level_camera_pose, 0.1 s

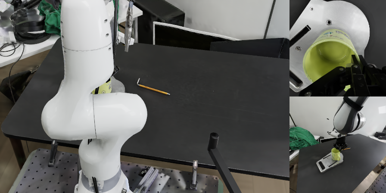R -151 932 1121, -2 100 -1, 74 1 -67, 6. Camera 1045, 0 68 74, 100 0 0
R462733530498600499574501433006

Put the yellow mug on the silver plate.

R463734532500600500576500435000
